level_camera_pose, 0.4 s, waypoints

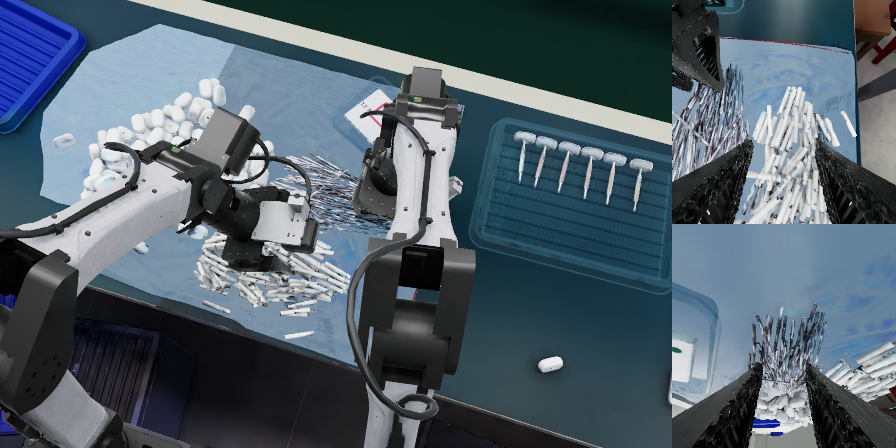R 44 853 368, -32 95 5, -26 -3 -97, 45. L -61 823 278, 59 80 -14, -22 0 -97, 64. Camera 890, 0 93 36, 100 0 0
R511713342468595505474497403045 L485706319559580486478500403064

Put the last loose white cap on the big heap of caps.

R522703331475597503480498402046 L471695321559580485477499403094
